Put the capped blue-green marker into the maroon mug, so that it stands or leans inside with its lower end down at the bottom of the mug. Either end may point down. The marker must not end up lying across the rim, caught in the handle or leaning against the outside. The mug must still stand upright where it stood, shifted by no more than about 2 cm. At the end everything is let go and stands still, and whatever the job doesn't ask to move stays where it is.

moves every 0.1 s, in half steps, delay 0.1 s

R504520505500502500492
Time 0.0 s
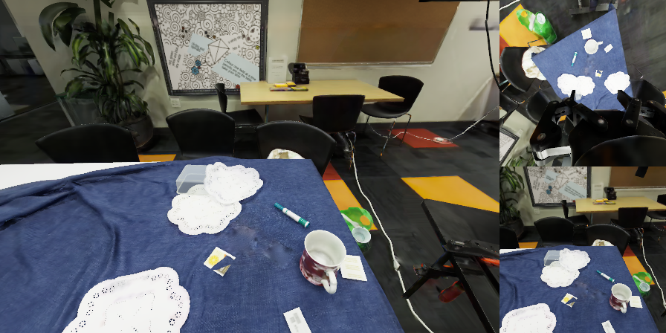C534 R535487320484598514456506410088e655426259

R505540511500504500492
R509578521500508500486
R514608532497510500492
R520638541497514500486
R524656546497516500492
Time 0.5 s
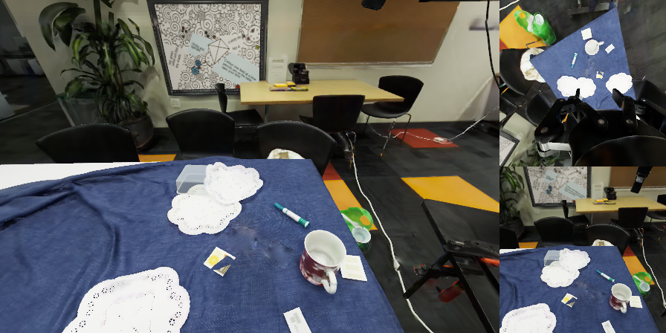C534 R536498323484598514454505411070e654425260

R525664545499516502486
R525666545499516502492
R525664545500516500495
R523664543500518500500
R522662545500518500500
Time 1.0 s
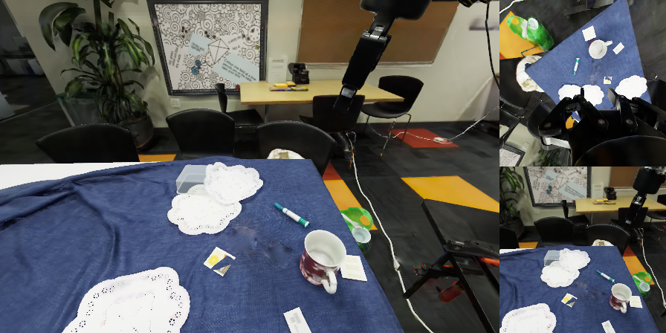C534 R539529330485598513446503416055e646425265

R519664545500518500500
R518664547498516499500
R515666548498516499500
R511668547498516499500
R506668546497518500500
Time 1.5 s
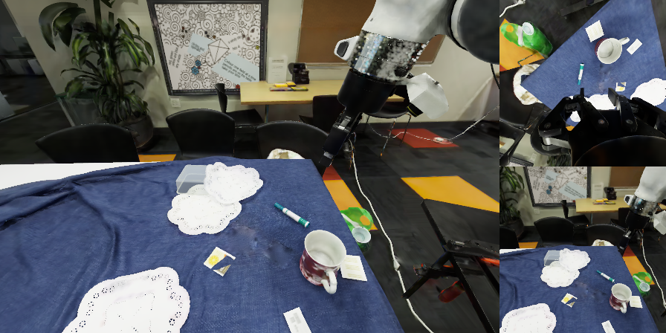C534 R543560338486598513439502421055e629428275

R503670544497518500500
R499670546497518500500
R490658545497516500500
R484648543497514500500
R479624537499510502500
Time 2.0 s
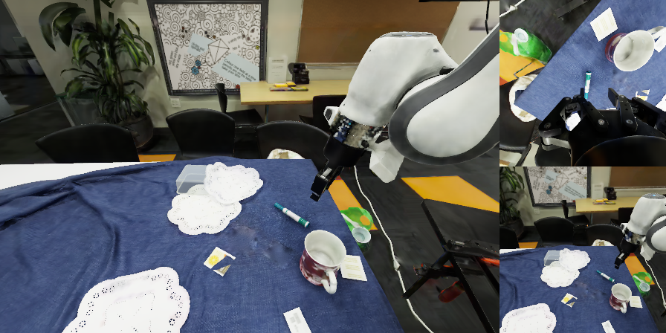C534 R546591344488598513431501428055e608439289

R476602530499510502500
R477572523499508502500
R478548517498506503500
R482524512498506503500
R487508511
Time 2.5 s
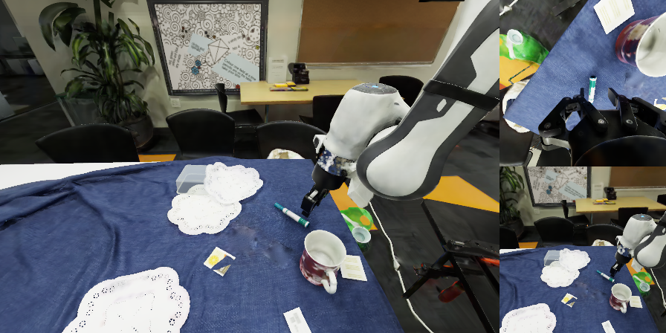C534 R544608347489599513428501430055e597451298

R491500509
R492496504
R493498503
R494498501
R496498502
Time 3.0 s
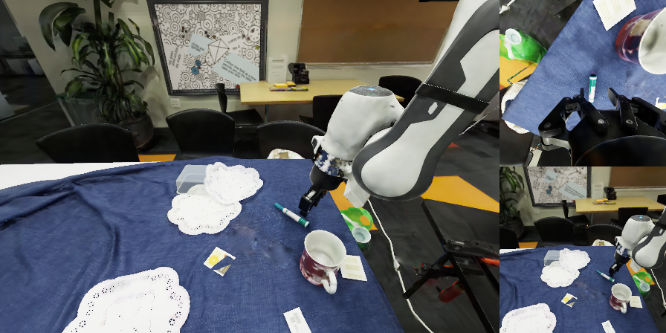C534 R543608348489599513428501431055e597453299

hold
hold
hold
hold
hold
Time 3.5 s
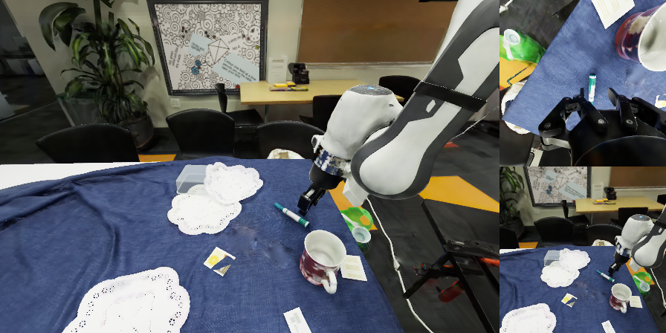C534 R542608349488599512427500432055e597453300

R500516500
R497532500
R495554504
R491572509
R489572512
R488568514
R488554514
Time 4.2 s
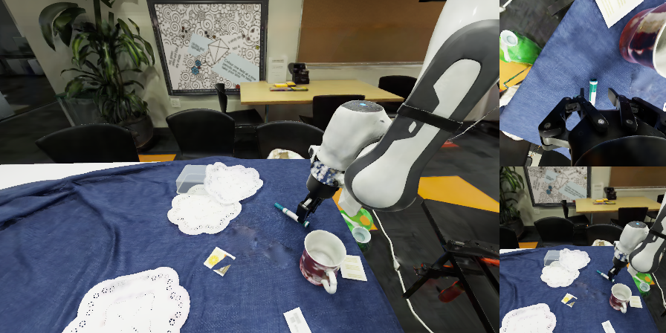C534 R542617348489599511427500432055e593459303

R489540512
R490526510
R491518509
R493512507503498502491
R494512505503498502491
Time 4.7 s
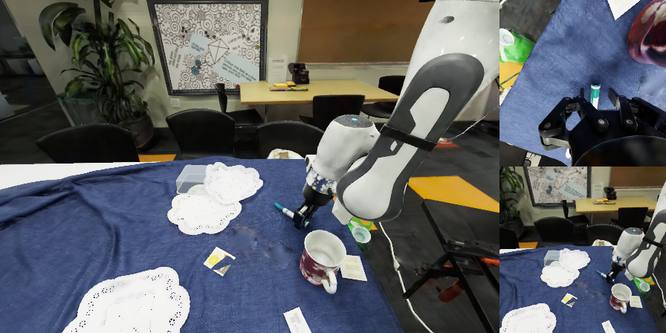C534 R541623350489599512427500432054e590465305

R497512505502498501484
R497512505502498501490
R497508505502498501493
R498506506
R499504504
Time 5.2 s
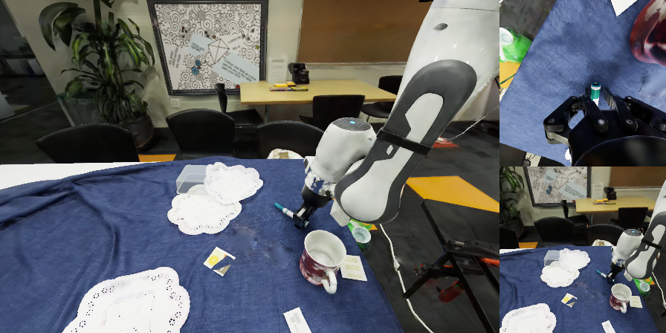C534 R541625350489599512427500432036e589466306

R499502504
hold
hold
hold
hold
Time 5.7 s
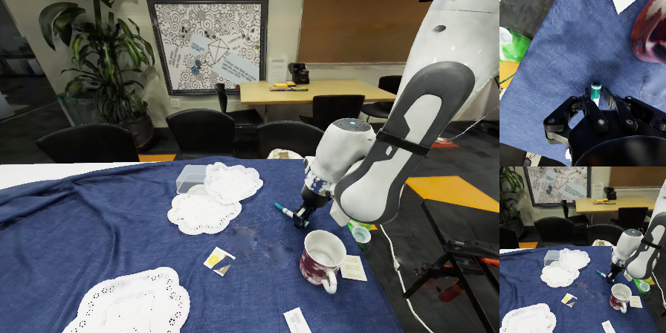C534 R540625350488599512427500432036e589467306

hold
hold
R500502500500498500463
R500502500500498500463
R501502498500500500466
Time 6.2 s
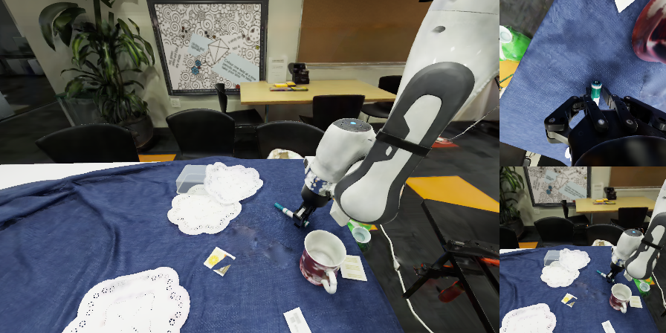C534 R540625351488598513427500432029e589467306

R502504497500500500476
R502504494498500499482
R502504494498500499482
R502504494498500499482
R502504494
R502504494
R502504494
R502504494
R502486494495500497490
R501470491490502493490
R502440484480504486490
R503410478474508482490
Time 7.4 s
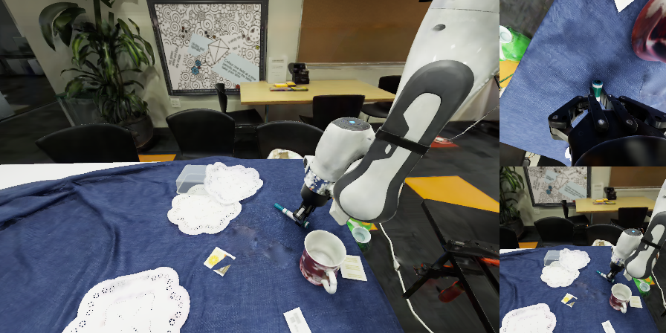C534 R540624350489599511427499432018e590466306

R505394476472510480490
R505388476474512482490
R506408477478512487490
R508430479483510490490
R507454483489510495490
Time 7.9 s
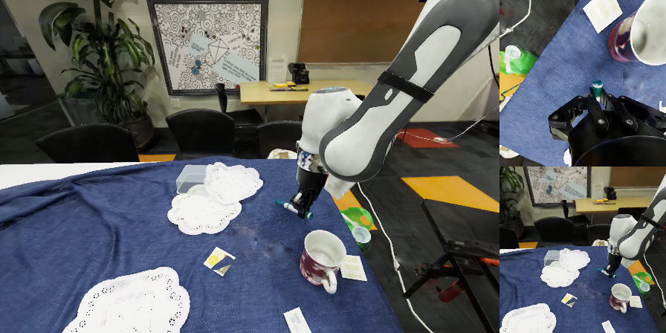C534 R540611347500600496426498433018e596457304

R506472487493508495490
R505478489495508497490
R504480491497508498490
R502480494496508499490
R500478493497508500490
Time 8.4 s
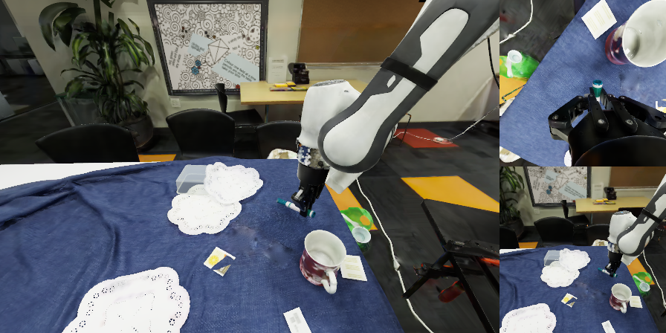C534 R541609346502600494425497434018e597455303

R501480496498506499490
R501482496
R502488497
R502494497
R503500495
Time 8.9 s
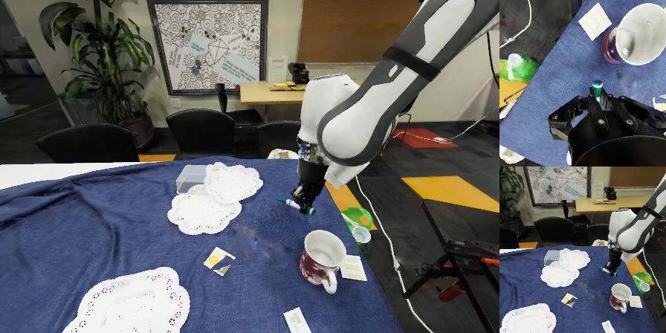C534 R540606346502600492423497436018e598453302

R505504496
R505504496
hold
hold
R499500504
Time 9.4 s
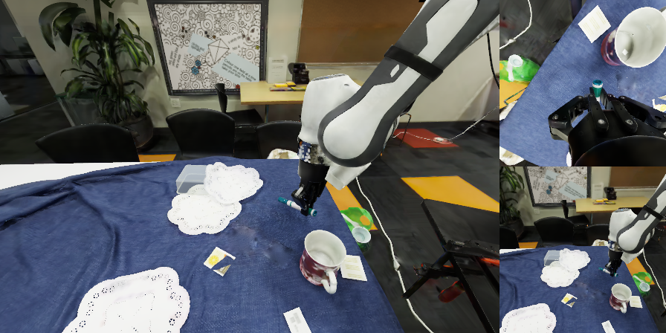C534 R541606345502600492423497436018e598453302

R499500504
R499500504
R499500504
hold
hold
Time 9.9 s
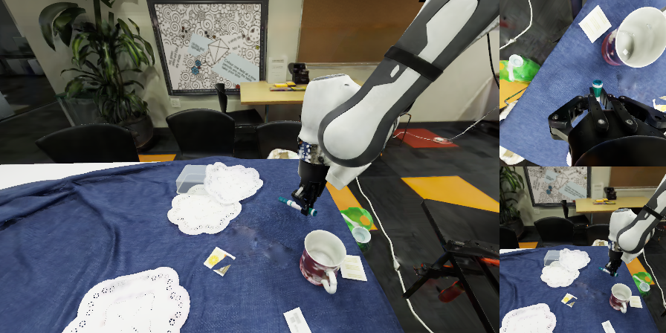C534 R541606345503600492423497436018e598453302

hold
hold
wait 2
R502478487491502496490
R503454475481504489490
R507416446465510477490
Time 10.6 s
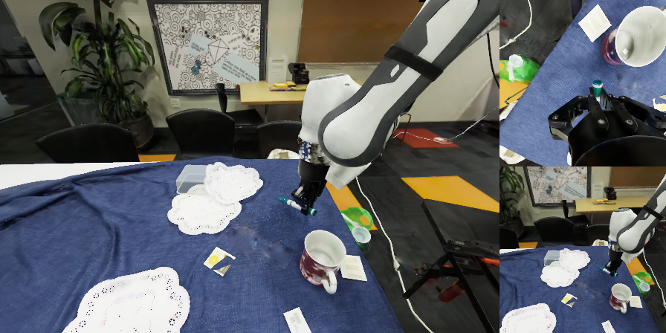C534 R541606345503600491422497437018e599452301

R505384427453512469490
R501372412445516466490
R500374407442516464490
R503394406441518463490
R504414412439518462490
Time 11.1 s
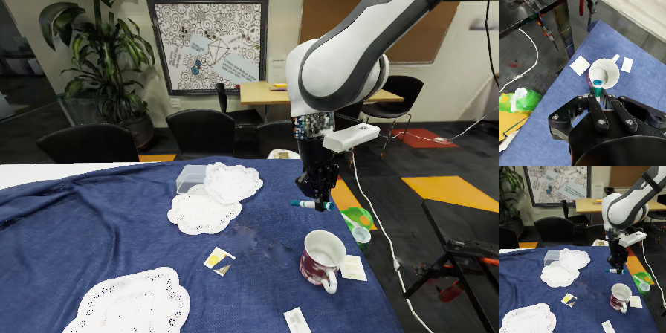C534 R544586328520590461416495445018e602448298

R501434422439518462490
R496450433437518461490
R491470447441518463490
R487482456444518465490
R489520463460512477490
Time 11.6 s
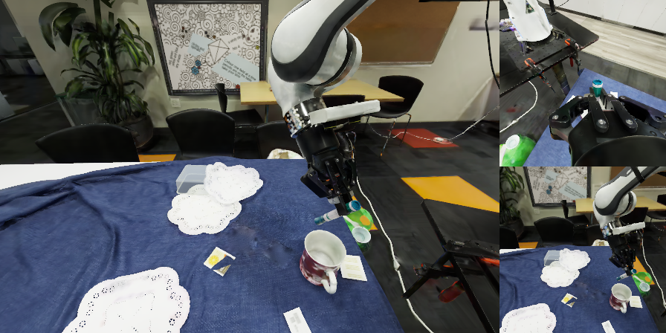C534 R547571311533563430410498456018e599453302

R494552467474506484490
R494580481486504492490
R490596493491502496490
R481600509494502498490
R480598518
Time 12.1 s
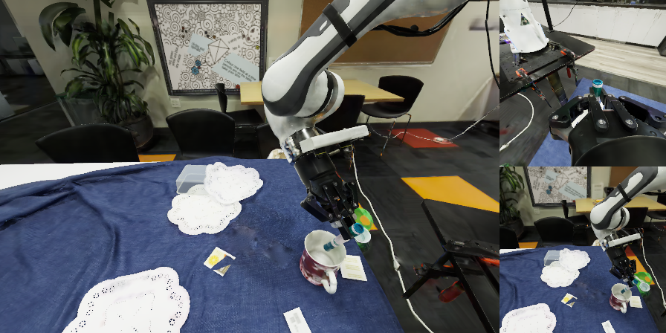C534 R548582305535551422409501460018e594463308

R479584519
R481570521
R483552520
R483540520
R486530520
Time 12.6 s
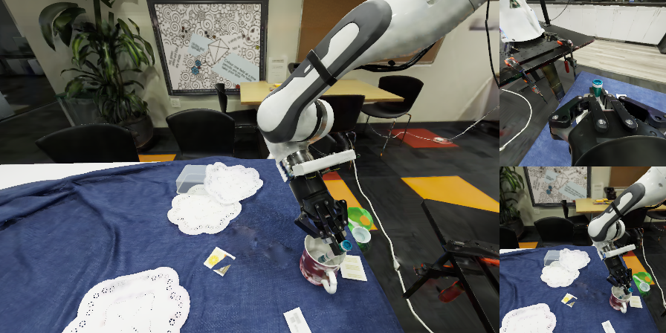C534 R547594305535550421408502461018e590473312

R488526516
R491520516
R492518514
R494516513
R494514513
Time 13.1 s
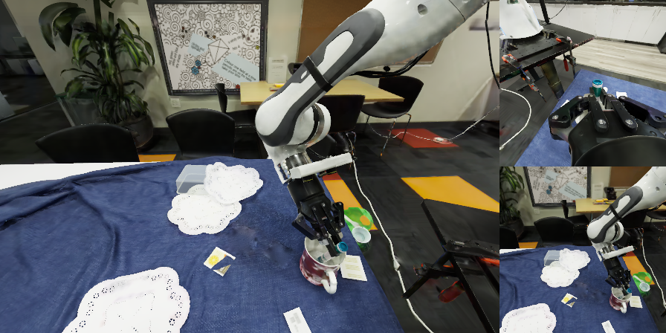C534 R546596306535550421408502461018e589475312

R495514514
R495514514
R496512512
R499510509
R502504504
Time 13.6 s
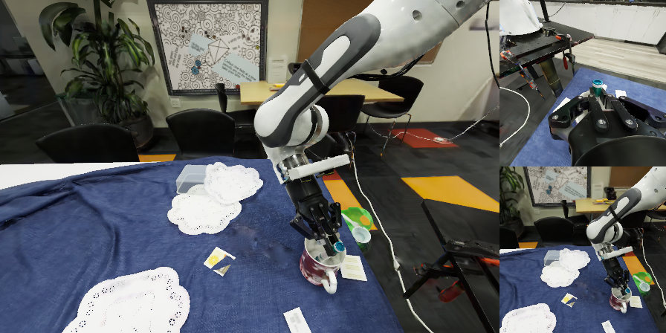C534 R545598307534550421408500461018e589477313

hold
R503492500
R502490497
R501492498
R502494497
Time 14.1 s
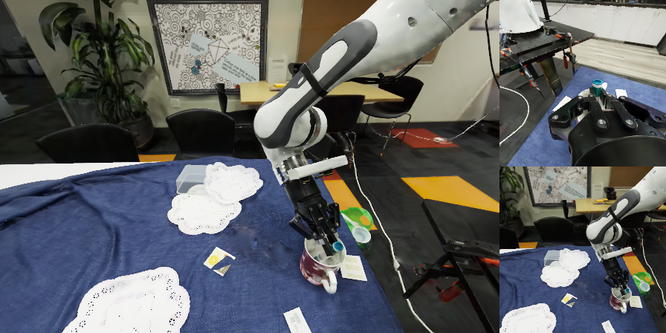C534 R545599308535550420408500460018e589478314

R503496500
R503496500
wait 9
R504500498
R504502498
hold
hold
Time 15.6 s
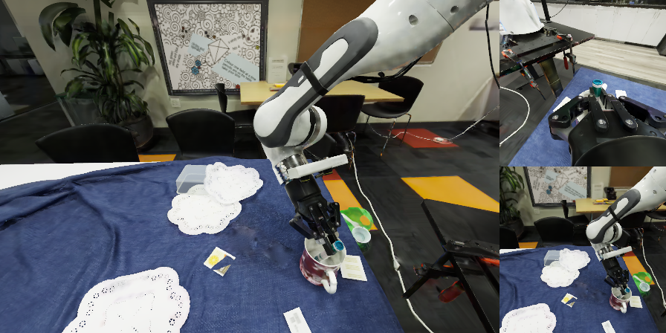C534 R545598308535549420408500460018e589478314

hold
hold
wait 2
R497502500502500501524
R498502499502500501524
R498502499502500501523
